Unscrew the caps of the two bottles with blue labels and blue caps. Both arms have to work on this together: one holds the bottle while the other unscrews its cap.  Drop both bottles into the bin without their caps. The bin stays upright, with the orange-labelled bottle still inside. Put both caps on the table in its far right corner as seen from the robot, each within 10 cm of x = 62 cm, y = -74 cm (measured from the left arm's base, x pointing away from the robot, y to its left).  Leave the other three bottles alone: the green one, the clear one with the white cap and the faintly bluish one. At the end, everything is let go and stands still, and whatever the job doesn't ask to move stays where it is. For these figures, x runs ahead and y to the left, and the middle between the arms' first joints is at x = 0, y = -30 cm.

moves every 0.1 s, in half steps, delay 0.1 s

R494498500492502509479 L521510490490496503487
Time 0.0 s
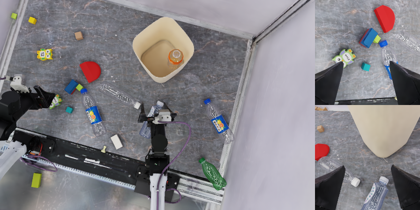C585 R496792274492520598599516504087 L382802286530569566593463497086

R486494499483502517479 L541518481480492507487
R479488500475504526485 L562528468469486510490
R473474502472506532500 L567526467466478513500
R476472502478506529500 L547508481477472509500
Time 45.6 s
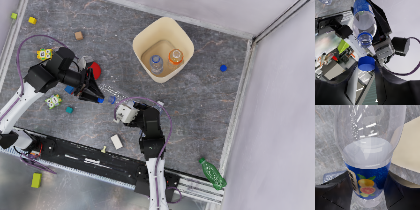C585 R480795268451566557549466581047 L449767276582549470558428539029

L504514505
L504514505
L504514505
L504514505
L504512505
L503512503
L503510503
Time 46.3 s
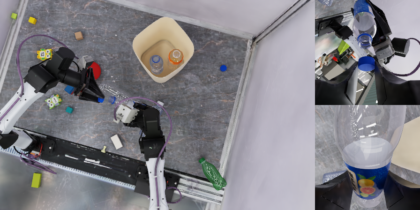C585 R480796268451566557549466581047 L449768277582550471558428539029

L503510503
L501506502
hold
hold
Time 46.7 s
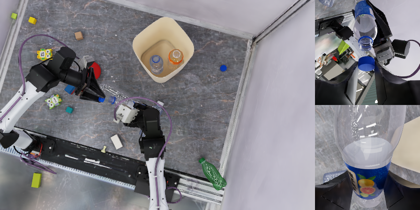C585 R480796268451566557549467581047 L450769277581550470558429540029

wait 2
R510468512503504503490
R519438523502506509490
R531396537503510513490
R534364547503510519490
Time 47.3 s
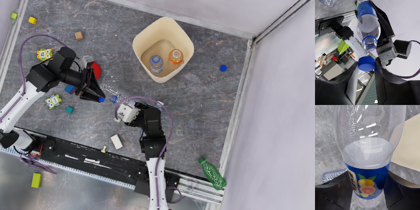C585 R482793270453566558551466579047 L450769277581550470559429540029

R530358545501510523490
R528366539498508525490
R525378539493508529490
R522382544493508532490
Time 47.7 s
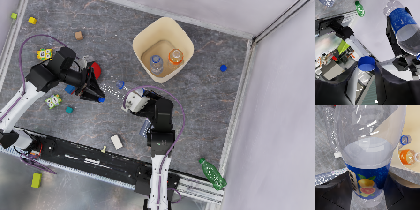C585 R490770280453559566559465573047 L450769277581550470559429540029

R521390558496510535490
R517398567497510537490
R515410582500512540490
R514416593502512543490
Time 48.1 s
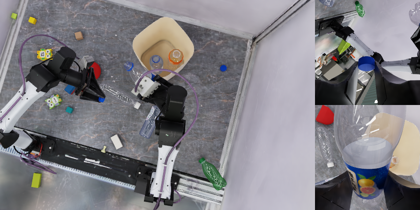C585 R495752293452551572568469567047 L450769277581550470559429540029

R510434589505512543490
R506444581508512540490
R504452573510512539490
R503442581521514537490
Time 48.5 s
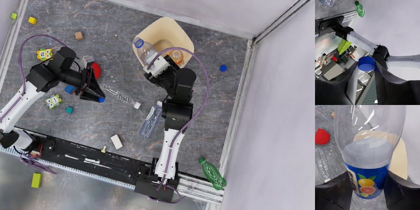C585 R499745307450541576577480561047 L450769277581550470559429540029

R507438591528516539490
R506444581527514535490
R510460589530518535490
R512476597531520537490
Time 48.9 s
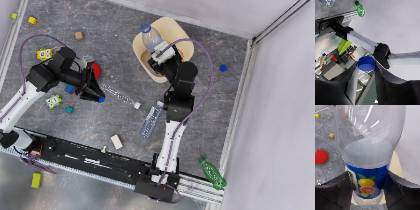C585 R499739318451527583584487553047 L450769277581550470559429540029

R513496602534524540490
R512486592542528540490
R508488572543522532490
R499490551541514520490
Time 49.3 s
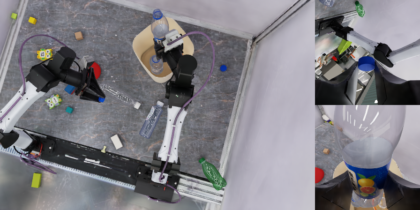C585 R503751333458516589591500542047 L450769277581550470559429540029

R494480534539508512490
R494478524534506506490
R491484518527504504490
R490490516523502502490
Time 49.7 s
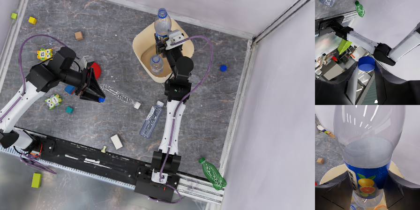C585 R504759338462506592593502538047 L450769277581550470559429540029

R490494513518500503490
R490494513514500501490
R492498512511500504490
R490504513508500504490
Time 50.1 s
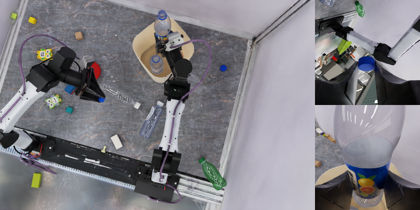C585 R504760339463500593593499537047 L450769277581550470559429540029

R492514515505500503490
R492518515
R492518515
R490516513
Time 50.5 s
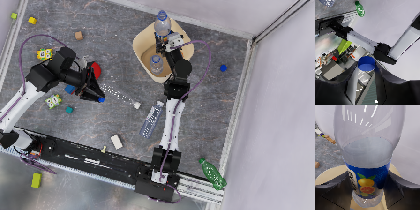C585 R504762340463499593593499537047 L450769277581550470559429540029

R490510513
R491508511
R491504511503500503536
R489504509503500503536
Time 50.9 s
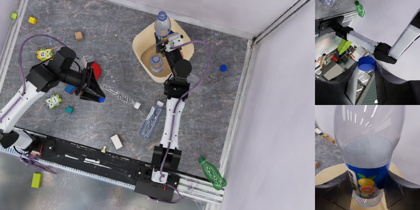C585 R504764340462499593593499537048 L450769277581550470559429540029

R489502509503500503534
R491502508503500503505
R491504508
R494506508
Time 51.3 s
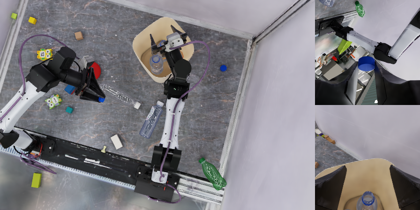C585 R503763341462498593593498538082 L450769277581550470559429540029

R495506507
R500504503
hold
R502496499
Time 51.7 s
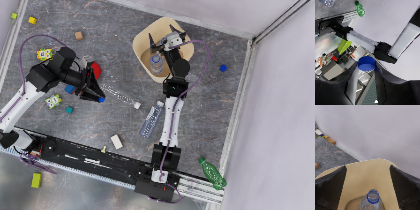C585 R502765342462497593593500538082 L449769277581550470558429540029

hold
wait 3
R509476479
R516456457
R517454455
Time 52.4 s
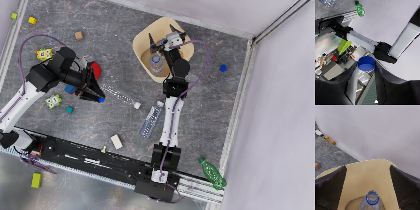C585 R502765341463498593593500537082 L449769277581550470558429540029

R516434432502496499500 L506504500500502494490
R520416418503494497500 L510508499502504490490
R517420412503492497500 L514512498502504487490
R493446409502482496500 L519516497503506482490
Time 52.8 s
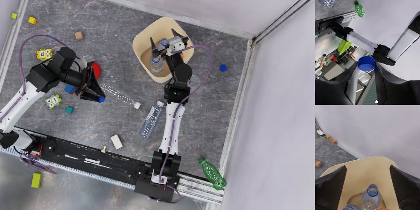C585 R504759335463498593593500537082 L450770277582550471558428539029

R468480407500474494500 L523516496503508476490
R449510409496466493500 L526514494505510472490
R441520411496464493484 L528510492508512469490
R438514414501464492484 L528506492508512467490
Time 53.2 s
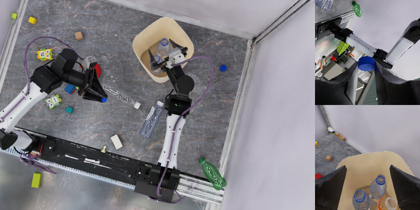C585 R501758323454499589589500546081 L451774278585544470553425539029

R433508412504466489488 L528504492510512465490
R452492434509474489500 L522500492508510472490
R447486432511472491500 L522498489509512474490
R441486427509470492500 L522500486509512471490
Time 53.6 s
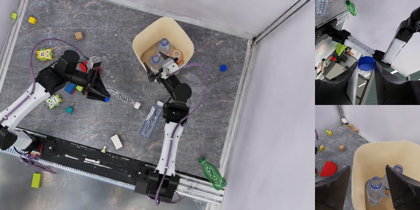C585 R494763314444502583583501556067 L454777278588535469545418536029

R432498413505466490500 L523508483509514471490
R443490430506472492500 L518510484506512476490
R448490426505472493500 L520506486508512475490
R453500419499472496500 L520508486509512474490
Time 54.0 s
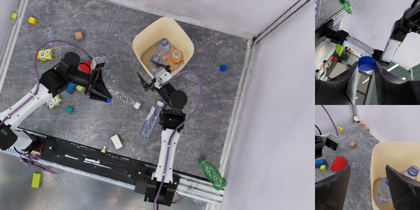C585 R487763305435502576576498565067 L456778277591527467537413532029

R447514406493468495500 L521520485508512472490
R455508423495474497500 L518520484506512479490
R460512419493474498500 L520520486506512479490
R466524413492472499500 L521526488507512478490
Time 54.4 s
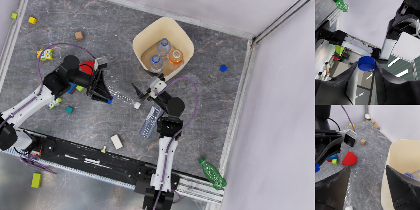C585 R482764295428504569569499572067 L457778276592518466528408528029

R467538402488470502500 L524538485506512476490
R472526421491476502500 L521538488503510485490
R478528422491476502500 L524532485504510483490
R481534422490476503500 L524524482507510481490
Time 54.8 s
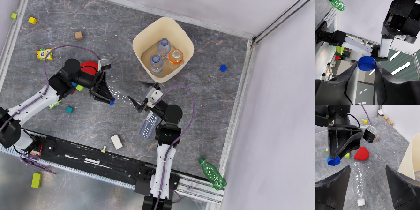C585 R477768285421505561561503579067 L458780275592510463521405525029

R483548415487474506500 L526526478509510477490
R487538429488478505500 L523532481506510482490
R489532444491480505500 L523532483506508485490
R488528455493484504500 L520524486504506486490
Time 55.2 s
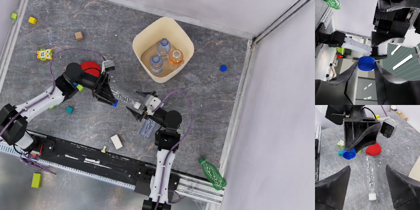C585 R474775275416506554554509584067 L461781273591503460513403521029

R488532458493484504500 L518524484505504488490
R487526463494486502500 L517528483502504490490
R488516468498488501500 L517530486502504493490
R490512472501488502500 L517530489
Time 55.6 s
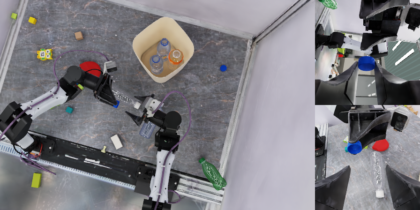C585 R473780272414508550550515585067 L462781272591498458506402518029

R492510472501490502500 L515530490499502496490
R492508475503490500500 L515530490
R491506474501490502500 L515532490499502496490
R489506475501490502500 L516534491
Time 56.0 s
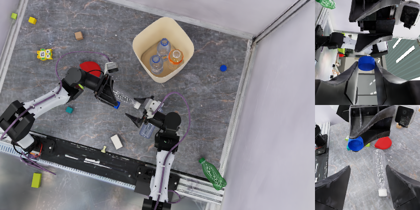C585 R472783270413508548549516586067 L463781271590496457503401516029

R491502477503490500500 L515534493
R492498481503490500500 L513532494
R493494482503490500500 L512530495
R493494482503490500500 L512530495
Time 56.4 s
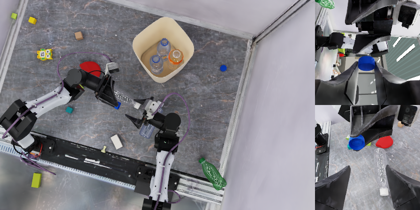C585 R472785269413508548548517586067 L463781271590494456501401516029

R493494482503492500500 L512532495
R493494485503492500500 L512530495
R494494487503492500500 L507520499
R495498488 L504506502
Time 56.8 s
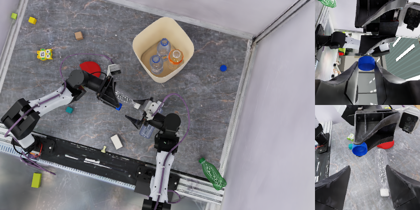C585 R472784268412507546547516587067 L464785269589495455503402517029

R498500494 L501496504
L501494504
L501496504
L500496503
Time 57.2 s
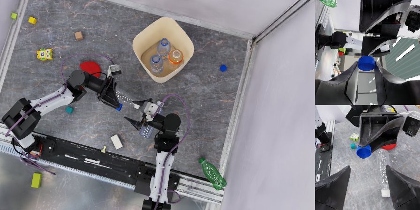C585 R471784267410507544544515588067 L464786269589495455503402517029

hold
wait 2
R484496503
R466492503
R455492509
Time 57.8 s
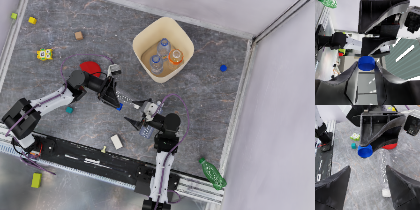C585 R470784266410507543543516589067 L465785270589495456503402517029

R457494518
R471498527500510500500
R481500530500510500500
R489502527500510500484
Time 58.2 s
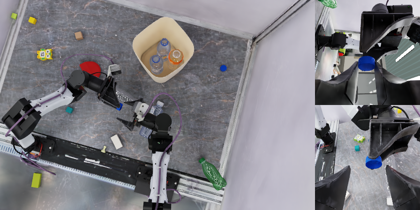C585 R463783266409507540541515590067 L465785270589495456503402517029

R497502524498510501484
R501498520501508502487
R503498519501508502500
R503500516501506502500
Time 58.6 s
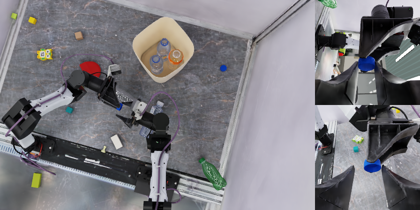C585 R462783267409508542543515589051 L465785270589495456503402517029

R502500514500506500500
R502502512
R501502507498504501460
R501500504500502500460
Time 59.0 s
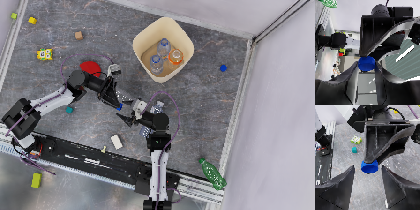C585 R462783269410508544544515588046 L465785270589495456503402517029

R500498503500500500460
R500500500500500500472
R499500498500498500472
R499498498500498500472
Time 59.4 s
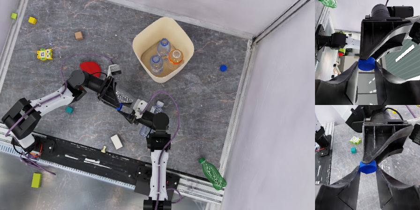C585 R462783269411508544545515588029 L464785270589495455503402517029

R499500498 L500498500502500499518
L500498500502500499518
L500498500502500499517
hold
R500496500
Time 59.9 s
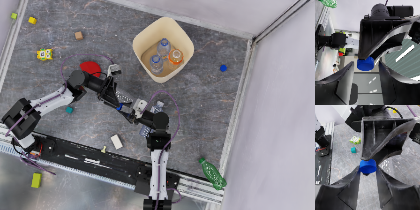C585 R462784269411508544545516588029 L464785270589495455503402517046

R500496500
R500496500
R528492490499502498490 L485500507
R557490481496504498490 L469502516
R557490481 L469502513
R569482486489510493490 L466502518
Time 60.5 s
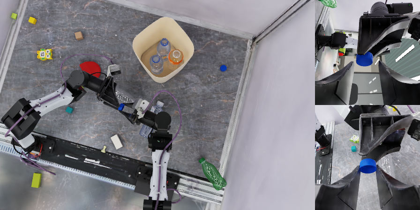C585 R466784269412509546547518587029 L463785270590495456503402517046

R569482491481510490490 L467502517
R569484494478512490490 L469502510
R579494501473516489490 L477502507
R578514499464516491490 L483500501
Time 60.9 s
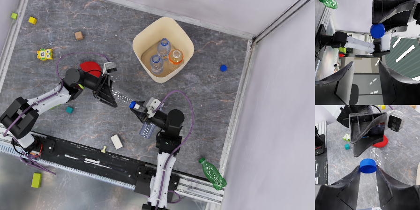C585 R477777271416514553554517582029 L460786272590495457502401517046

R579516504459516492490 L487500500
R585512504461518491490 L490500501
R585510504463518490490 L491502502
R588510504463520490490 L491502502
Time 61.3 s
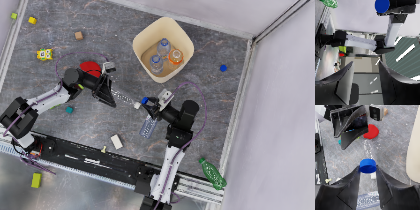C585 R489776275422525557562525574029 L459785272590495456502401516046

R589512506463520490490 L491502502
R589512506463520490490 L494502502
R589512506463520490490 L497502503
R563512497468514493490
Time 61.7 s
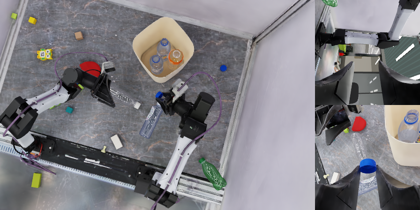C585 R503775281430538560571530564029 L458785272589495456502401517046

R561516498468516493490
R565516503468518493490
R581512515468522490490
R565514508474518494490
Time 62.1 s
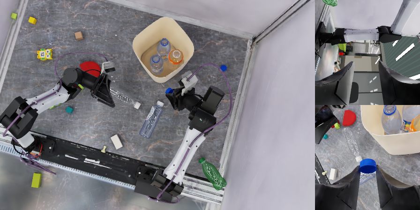C585 R513775285437548561577533555029 L458785272589495455502401517046

R562522508472520495490
R560528509471522496490
R573524524471526493490
R581534531469530492490
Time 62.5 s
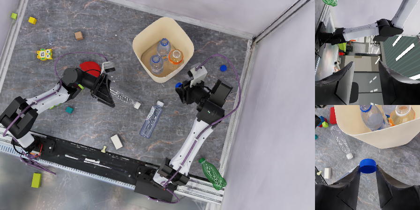C585 R522777290445557561583532546029 L458785272589495455502401517046

R581544531467534492490
R574546526468534493490
R573552524469536492490
R572556526471538491490
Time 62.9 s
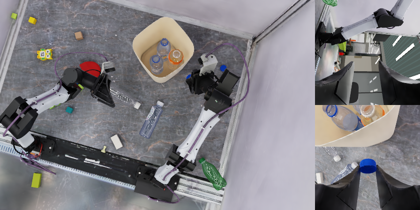C585 R534782299456566561590530531029 L458785272589495455502401517046

R566556522474538491490
R564560527477538488490
R567564530480540486490
R564558532484538485490
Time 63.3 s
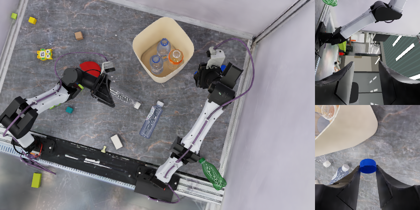C585 R543791303470576558595528513029 L458785272589495455502401517046

R564562538487538482490
R561566540490538482490
R556562539490536482490
R555574537490538482490
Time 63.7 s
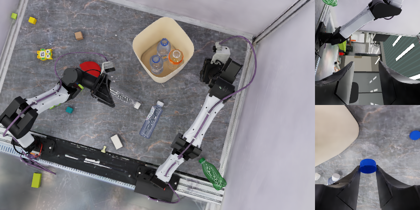C585 R551800309485581557598521496029 L458785272589495455502401517046

R557586536490540482490
R553584531490538482490
R551584533492540481490
R552584537493540480490
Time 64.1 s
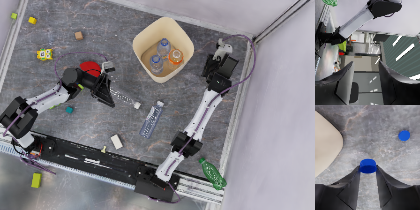C585 R557810313500584554597512480029 L458785272589495455502401517046

R547580531494538481490
R541586533494532484490
R538586533495528488490
R536582533497522490490
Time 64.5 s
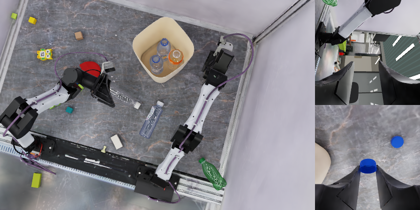C585 R561822319514585550594504466029 L458785272589495455502401517046

R529558525498518491490
R525536526504512492490
R523516527506508492490
R520512530508506494490
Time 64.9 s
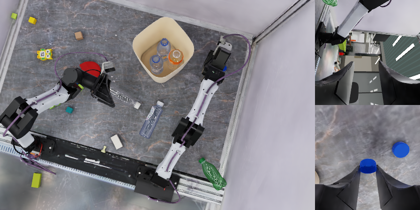C585 R563834321518587546592502461029 L458785272589495455502401517046

R519518526505506493490
R513524518502506496490
R509518511500504497490
R511510509502504496490
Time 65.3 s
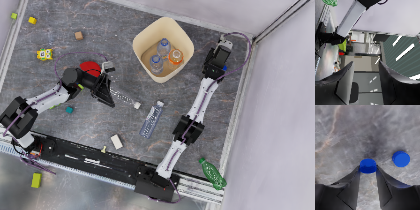C585 R565837324519586547592501460029 L458785272589495455502401517046

R511506509503504495490
R512510508503504495490
R511514507502504496490
R508520504
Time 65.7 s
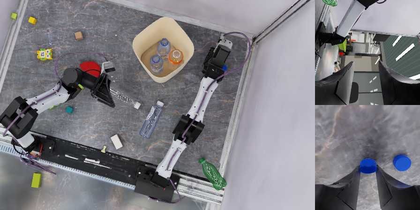C585 R565838326520585549592501460029 L458785272589495455502401517046

R506524498
R506522498496504498520
R505516496497504497520
R505514496497504497519
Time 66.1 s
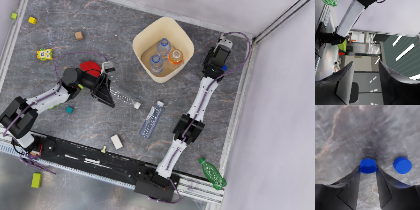C585 R566839326520585549592501460037 L458785272589495455502401517046

R505512496
R505512496
R505512493
R503506495
